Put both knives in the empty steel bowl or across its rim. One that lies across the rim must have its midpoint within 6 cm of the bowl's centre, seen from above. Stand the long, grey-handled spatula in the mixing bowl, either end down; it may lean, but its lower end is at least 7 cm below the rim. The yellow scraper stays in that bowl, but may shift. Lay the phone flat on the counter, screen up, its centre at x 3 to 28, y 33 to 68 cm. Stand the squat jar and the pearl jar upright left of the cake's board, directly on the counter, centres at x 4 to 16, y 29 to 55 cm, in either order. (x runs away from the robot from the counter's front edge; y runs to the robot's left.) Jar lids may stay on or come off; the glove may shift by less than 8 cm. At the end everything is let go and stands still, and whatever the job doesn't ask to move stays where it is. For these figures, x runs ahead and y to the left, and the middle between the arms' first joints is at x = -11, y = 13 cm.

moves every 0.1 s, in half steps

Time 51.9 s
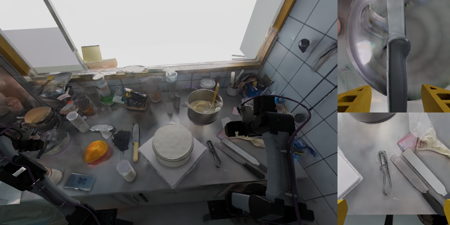C549 R576643345496588547600501505093 L295687352495590542600502509046

L522470429494498494500
L542480428491490489512
L550482429490480491512
L546488438490478491507
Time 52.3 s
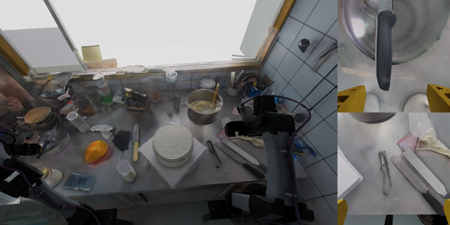C549 R576643345496588547600501505093 L303681341497592539599497513057

L536486436488468495513
L526486435488462499512
L521500439486462497506
L524506435488466499507
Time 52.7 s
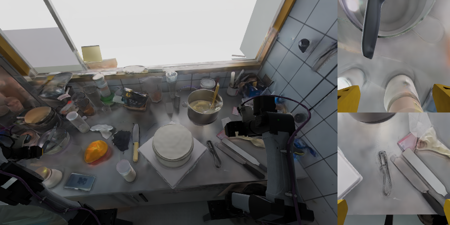C549 R576643345496588547600501505093 L310675332494593535596496527071

L526512431488470501507
L526520431488474499500
L519520439490472501508
L511524449490470501508
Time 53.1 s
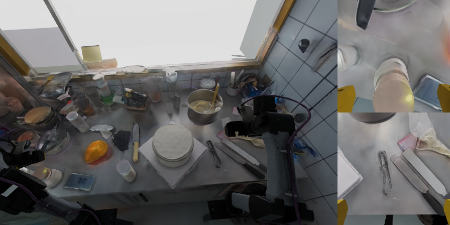C549 R576643345496588547600501505093 L318675323491595531592496538081

L511532455490472501500
L504530460490474501500
L498528468490478501500
L494524472492480502509
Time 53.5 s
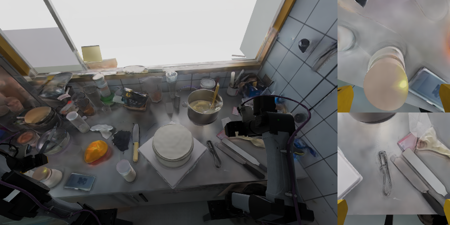C549 R576643345496588547600501505093 L321677318489596527588497547085

L493524474492484502509
L495524474492486502505
L495522476492486502500
L495522476492486502500
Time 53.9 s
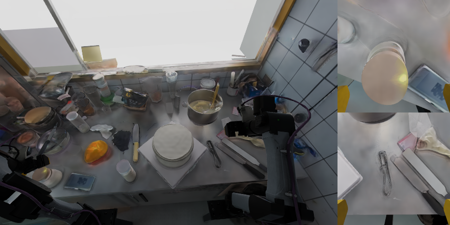C549 R576643345496588547600501505093 L323678316488596525586497551092

L495522476494486502500
L493522478494488502500
L489520483494490502500
L487518487494494502500
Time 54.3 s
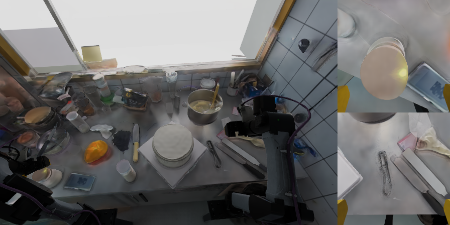C549 R576643345496588547600501505093 L324678314488596524584497554092

L487518489494494502500
L487518489494494502500
L487518489494494502500
L488518491494496502500
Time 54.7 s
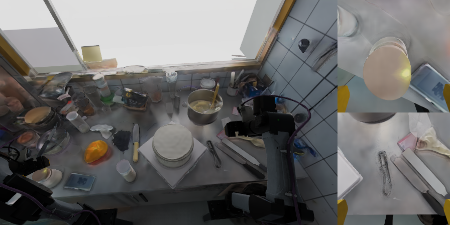C549 R576643345496588547600501505093 L323679313486596523584499555092

L492514494
L496512498
L498510500
L500510500
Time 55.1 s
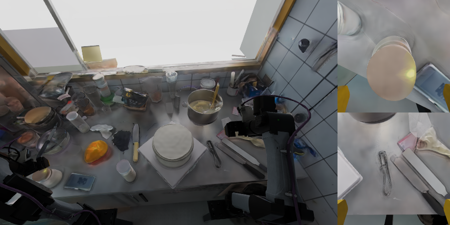C549 R576643345496588547600501505093 L322679312485596522583501556092

L500508500
L500506502
L500506500
L500506500
hold
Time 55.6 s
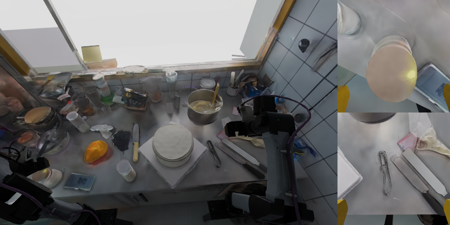C549 R576643345496588547600501505093 L322680312485597521583500556092

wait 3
L494516502
L488534501
L488550503
L490554503
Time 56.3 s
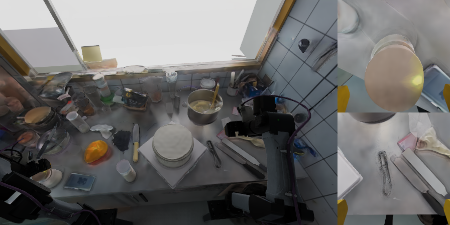C549 R576643345496588547600501505093 L321686312487597520582499557092

L492538508
L489528509504502504500
L489522509506502504500
L492522508
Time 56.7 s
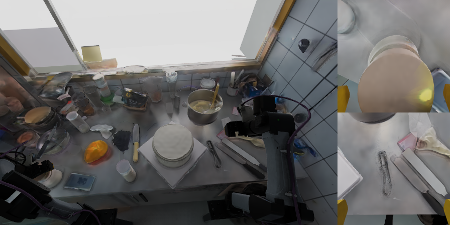C549 R576643345496588547600501505093 L321691312487597520582499557092

L496522508
L496518508
L497518510
L497518510
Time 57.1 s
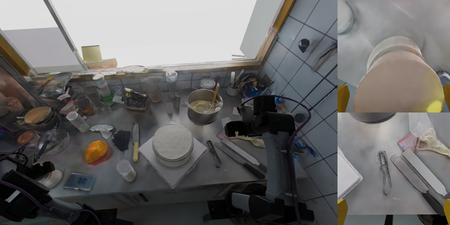C549 R576643345496588547600501505093 L320694312486597520582500557092

L500516508
L500510508
L502504508
L500500508
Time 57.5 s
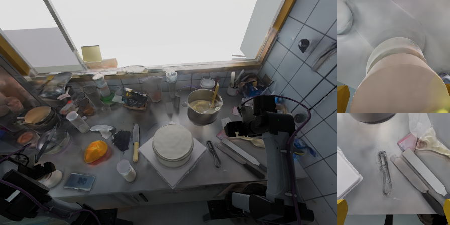C549 R576643345496588547600501505093 L320696312486597520582500557092

L502502506
L504502506
L504502506
L504500506
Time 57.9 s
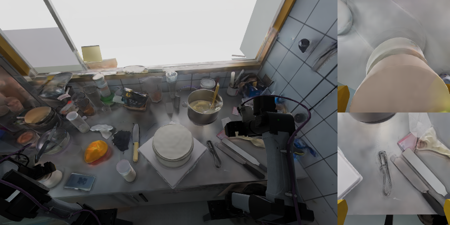C549 R576643345496588547600501505093 L320696312486597521582500557092

L502498506
L502498506
L502498504
hold
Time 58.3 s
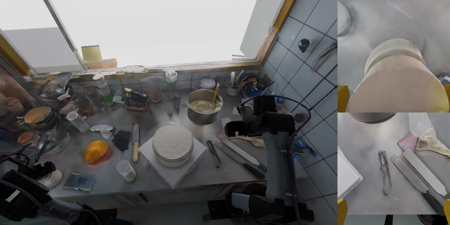C549 R576643345496588547600501505093 L320696313486597522582499557092

hold
hold
L500500500498500502460
L500500500498500502460
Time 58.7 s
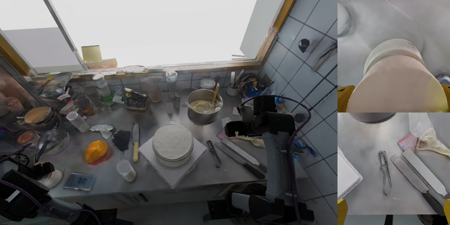C549 R576643345496588547600501505093 L320696313487597522583499556077

L498500500498500502460
L498500496498500502460
L498500496498500502460
L496476498
L496454500
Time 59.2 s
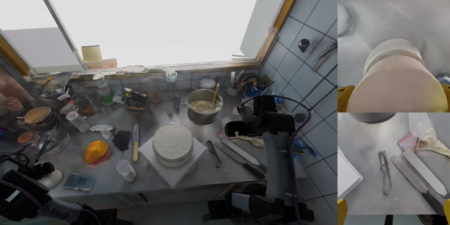C549 R576643345496588547600501505093 L320696313487597522583499556077

L494436500
L490418501
L488432501
L494454498
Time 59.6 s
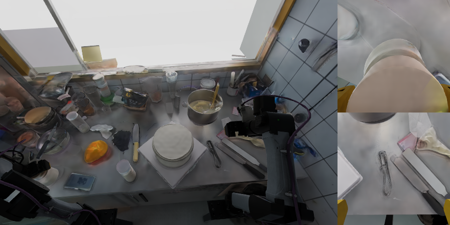C549 R576643345496588547600501505093 L319689314486596522583499556077

L502474494
L502478496
L498476498
L492476500
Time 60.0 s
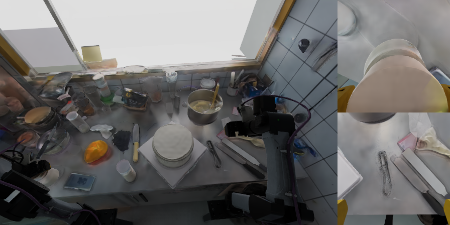C549 R576643345496588547600501505093 L320688313488597521583498556077

L492480502
L494486502
L500494500
L500494500
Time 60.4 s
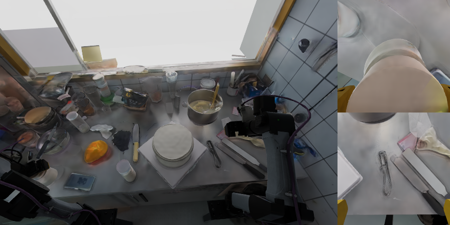C549 R576643345496588547600501505093 L319686313487597521583499556077

L500494500
L500494500
L500494502
L500494502
L500494500
L500494500
L500494500
L500494502
L500496500
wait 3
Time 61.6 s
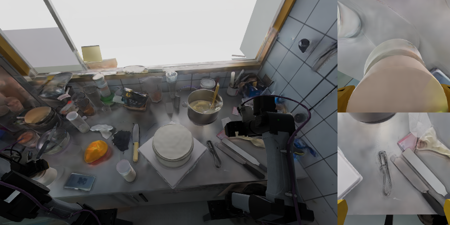C549 R576643345496588547600501505093 L319685313486597521583500556077

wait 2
L522500501500504500490
L546498501502510500490
L574498500500516498490
L594500501500520498490
L594504503500520496490
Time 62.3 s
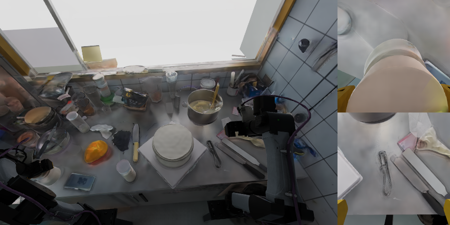C549 R576643345496588547600501505093 L329682313484596523586502550077

L598510502498520494490
L598512500496520492490
L602514498497520490490
L604516496497520490490
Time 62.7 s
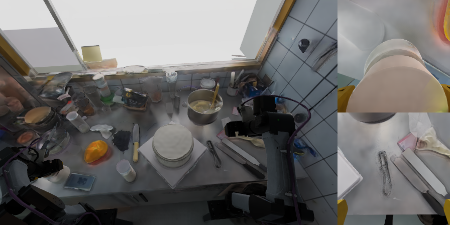C549 R576643345496588547600501505093 L343680314486596526591503541077

L605516494495522490490
L605516494495522490490
L605516494495522490490
L603518492493520490490
